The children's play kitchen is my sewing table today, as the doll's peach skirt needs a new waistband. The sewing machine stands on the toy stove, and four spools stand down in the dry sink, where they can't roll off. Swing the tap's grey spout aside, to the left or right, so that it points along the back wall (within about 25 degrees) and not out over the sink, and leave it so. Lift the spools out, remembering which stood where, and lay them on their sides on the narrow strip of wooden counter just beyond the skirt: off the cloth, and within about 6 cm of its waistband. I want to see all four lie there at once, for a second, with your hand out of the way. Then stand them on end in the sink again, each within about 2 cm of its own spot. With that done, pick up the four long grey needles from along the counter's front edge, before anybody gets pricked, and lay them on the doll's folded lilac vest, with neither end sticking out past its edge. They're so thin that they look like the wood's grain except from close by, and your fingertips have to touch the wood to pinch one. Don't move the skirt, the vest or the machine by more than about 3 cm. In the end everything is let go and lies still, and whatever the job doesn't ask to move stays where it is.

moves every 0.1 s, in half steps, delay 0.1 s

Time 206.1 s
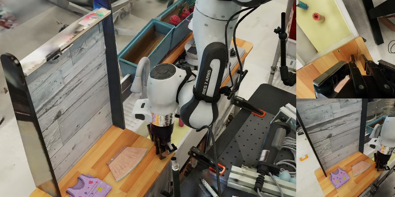C542 R508761465500600500552500414022e561599457

hold
hold
hold
hold
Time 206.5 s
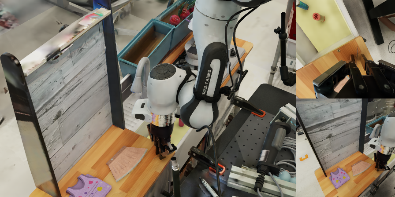C542 R508761465500600500551500414022e561599457

hold
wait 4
R500504500500500500478
R500504500500500500478
R502498500500500500481
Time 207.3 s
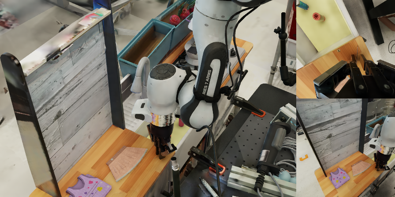C542 R508761465500600500551500414014e560599457

R504492500500500500491
R504492500
R504492500
R504492500
R504492500
R504492500
R504492500
R504492500
R504464498
R502436498
R483416481500494500499
